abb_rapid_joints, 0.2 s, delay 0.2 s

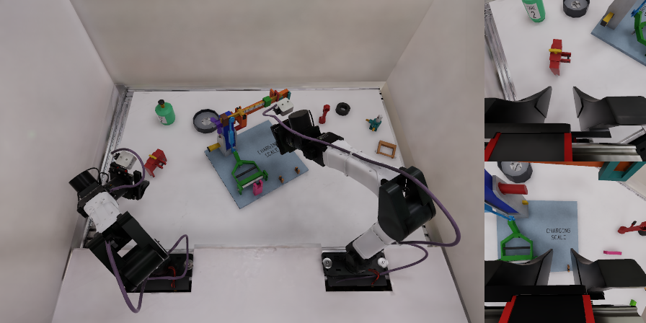R joints 31 91 64 -13 4 -2, 382 -94 139, 69 33 -64, 49 -87 7, 38. L joints 45 68 33 -23 55 51, 259 389 98, 80 -36 -48, -40 -92 2, 50. Camera -169 41 950, 50 1 -87, -1 -100 -1
T_ROB_R: MoveAbsJ [30.6,91.2,64.3,-12.7,4.4,-2.3], vmax, fine, tool0;
T_ROB_R: g_MoveTo 37.7;
T_ROB_L: MoveAbsJ [45.0,67.5,33.4,-23.1,55.0,50.8], vmax, fine, tool0;
T_ROB_L: g_MoveTo 50.2;

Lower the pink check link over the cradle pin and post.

T_ROB_R: MoveAbsJ [28.8,93.2,69.8,-27.1,13.0,16.0], vmax, fine, tool0;
T_ROB_R: g_MoveTo 38.3;
T_ROB_L: MoveAbsJ [50.7,85.4,30.1,-2.2,70.8,56.7], vmax, fine, tool0;
T_ROB_L: g_MoveTo 49.7;
